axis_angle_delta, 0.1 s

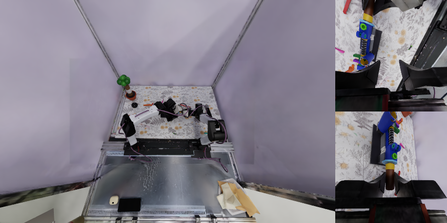R 334 -156 92, 33 86 -39, 77 -1 64, 27. L 234 -30 161, 17 -46 -87, -95 -32 -2, 60. Camera -175 -4 972, 50 0 -87, 1 -100 0

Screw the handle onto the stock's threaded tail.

right position: -1.1 0.1 -0.6; rotation: 0.04 1.00 0.00 18.5; gripper: 0.0
left position: 0.0 0.0 0.0; rotation: 0.87 0.50 0.03 0.1; gripper: 6.0
